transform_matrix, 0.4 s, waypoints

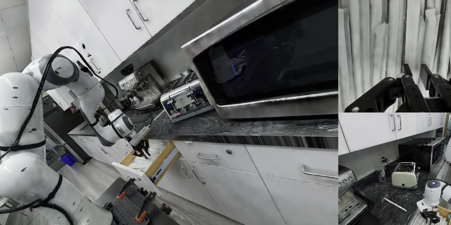R 395 253 -101, -1 4 -100, -100 -10 0, 18. Camera 130 -686 371, 50 81 -32, 62 -58 -53
matrix: 0.096 -0.995 -0.005 0.395 -0.995 -0.096 0.036 0.253 -0.036 0.002 -0.999 -0.101; gripper: 0.018

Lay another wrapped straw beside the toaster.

matrix: 0.097 -0.995 -0.009 0.400 -0.994 -0.098 0.040 0.257 -0.041 0.005 -0.999 -0.114; gripper: 0.017
